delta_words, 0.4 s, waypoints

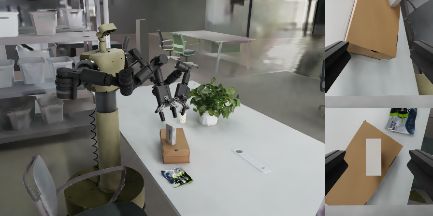R 42 649 1581, 25 91 -32, -79 0 -61, 76. L 96 700 1828, -26 70 -66, -84 -50 -20, 76. Camera 895, 0 34 94, 100 0 0

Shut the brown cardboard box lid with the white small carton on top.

R left 26 up 26 near 47 tipaway 0 open 1 L right 0 tipaway 0 open 1
